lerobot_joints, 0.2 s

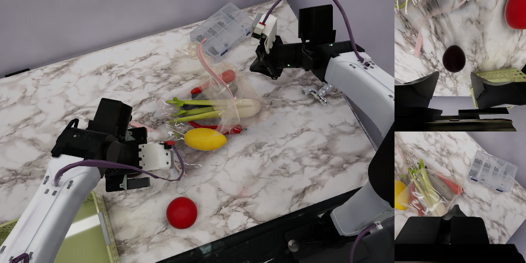R joints -9 107 79 -21 -40 -40, 471 -286 134, 59 56 -58, 70 -71 4, 0. L joints -31 109 88 -62 7 73, 335 129 103, 6 -16 -99, -97 23 -9, 88. Camera 143 -10 743, 31 -10 -95, -33 -94 -1
{"right_j1.pos": -8.9, "right_j2.pos": 106.7, "right_j3.pos": 79.0, "right_j4.pos": -21.4, "right_j5.pos": -39.6, "right_j6.pos": -39.8, "right_grip.pos": 0, "left_j1.pos": -30.7, "left_j2.pos": 108.5, "left_j3.pos": 88.1, "left_j4.pos": -61.8, "left_j5.pos": 6.8, "left_j6.pos": 72.6, "left_grip.pos": 99}

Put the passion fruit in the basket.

{"right_j1.pos": -8.4, "right_j2.pos": 106.9, "right_j3.pos": 78.6, "right_j4.pos": -22.8, "right_j5.pos": -40.5, "right_j6.pos": -38.8, "right_grip.pos": 0, "left_j1.pos": -30.6, "left_j2.pos": 109.0, "left_j3.pos": 87.9, "left_j4.pos": -61.4, "left_j5.pos": 6.8, "left_j6.pos": 72.5, "left_grip.pos": 100}
